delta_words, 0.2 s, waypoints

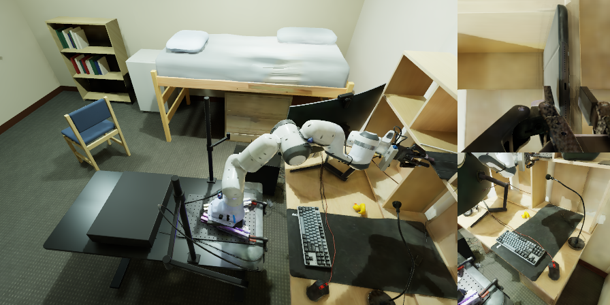R 917 738 736, 84 0 -54, 1 100 1, 32. Camera 1233, 0 68 74, 100 0 0

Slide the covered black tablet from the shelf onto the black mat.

R right 8 near 4 tipnear 1 tipleft 1 open 1
